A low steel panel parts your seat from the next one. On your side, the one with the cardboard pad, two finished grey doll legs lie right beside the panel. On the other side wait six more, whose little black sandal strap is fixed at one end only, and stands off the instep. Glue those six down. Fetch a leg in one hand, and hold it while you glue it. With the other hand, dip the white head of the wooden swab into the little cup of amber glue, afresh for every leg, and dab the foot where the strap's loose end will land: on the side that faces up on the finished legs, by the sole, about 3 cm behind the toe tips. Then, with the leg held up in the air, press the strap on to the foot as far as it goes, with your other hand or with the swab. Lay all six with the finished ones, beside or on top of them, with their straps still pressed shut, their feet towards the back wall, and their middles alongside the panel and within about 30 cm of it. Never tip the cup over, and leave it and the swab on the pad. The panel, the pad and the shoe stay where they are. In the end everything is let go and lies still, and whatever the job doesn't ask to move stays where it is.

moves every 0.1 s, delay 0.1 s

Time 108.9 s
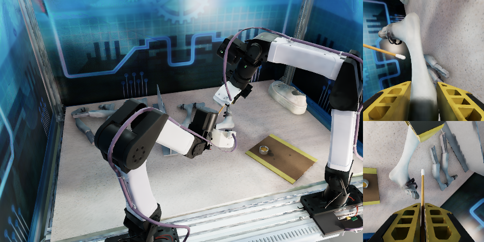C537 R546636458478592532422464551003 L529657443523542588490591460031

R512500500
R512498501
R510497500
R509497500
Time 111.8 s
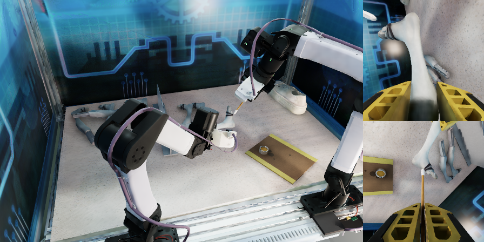C537 R561628453477592533423462551003 L530657443524541588490591460031

R500502500
hold
R500502500
R500502500
R506493496499501500498
R513484493499503501498
R518487490496511504498 L500501511499499497490
R521493488493519507498 L500501522498497495490
R521497489491528513498 L500506533493491492490
R518501490490534517498 L502511538487486490490
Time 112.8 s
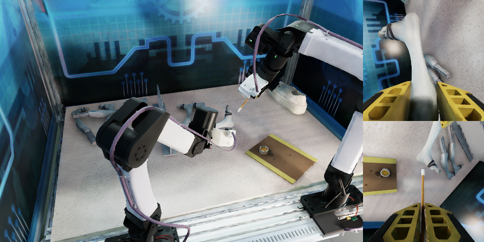C537 R565625452478592533429461558003 L529657446523542588492591459031

R519508489488539518498 L506513543484481486490
R517512487486542520498 L506516546481477482490
R517517488486544520498 L507520553480474478490
R517521488487545521498 L506523558481472475490
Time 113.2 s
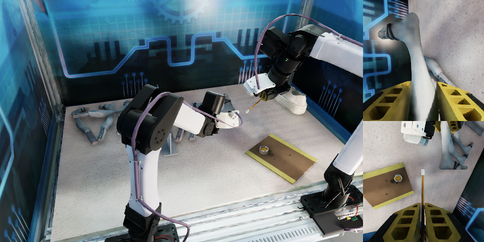C537 R574628449480593532459462583003 L534656461516548586514585450031

R518525488487545520498 L507528560482472472490
R518528488487546520498 L510532560482473470490
R515529490488546520498 L509538556482474469490
R512531491489546520498 L509542554483474468490
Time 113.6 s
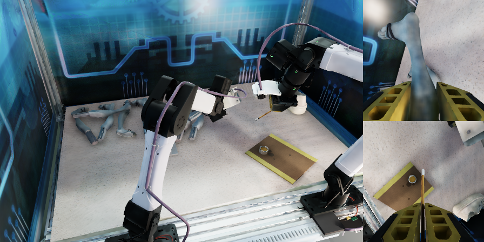C537 R583637445483594530503470595003 L540659483509555583551570449031

R509531493489546520498 L507547546482474469490
R506531495490547520498 L506551540481474469490
R503529497491545520498 L503554532481476472490
R501528497492542519498 L500556525482477474490
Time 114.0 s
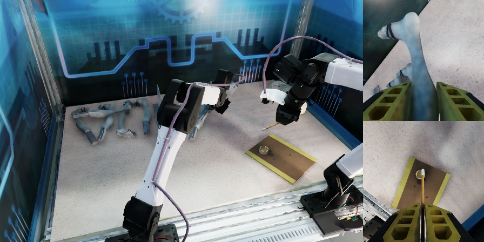C537 R590648442486595527547483587003 L545666501508560579581543459031

R500524498493537517498 L495560512483483483490
R499523498493533515498 L491562502484488491490
R496521498492523509498 L492553495488493498490
R495522497491514503498 L495542494492496501490
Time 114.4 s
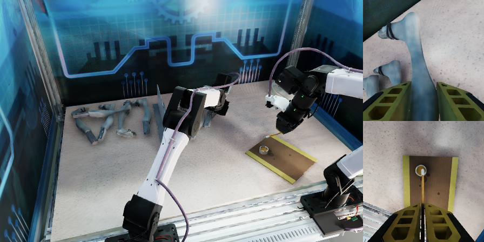C537 R593657441486596525575494566003 L545678506507568573592524470031

R493515498493507502498 L497528496495497502490
R493513498494504502498 L498522497496499501490
R494507499497503504498 L497522497496499502490
R494505499498503504498 L497522497496499502490
